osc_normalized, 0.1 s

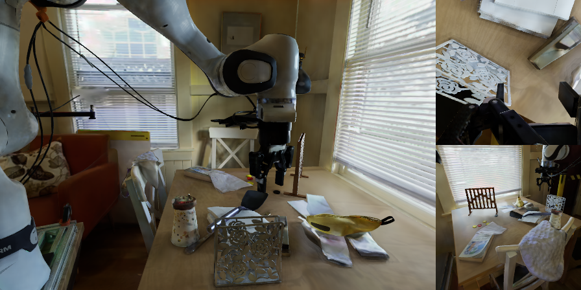R 579 -112 207, 0 1 -100, 97 23 0, 64. Camera 250 -526 424, 39 89 -21, 92 -40 1

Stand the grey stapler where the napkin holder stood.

[0.052, 0.021, -0.034, 0.001, 0.000, -0.155, -0.46]
